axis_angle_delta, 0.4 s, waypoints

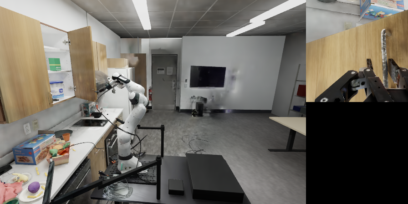R 394 -384 597, 82 32 -47, -37 93 0, 30. Camera -377 1211 887, 9 -97 -23, -100 -10 0

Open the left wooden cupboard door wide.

position: -1.5 -0.1 0.0; rotation: 0.99 -0.06 0.08 0.5; gripper: 3.1
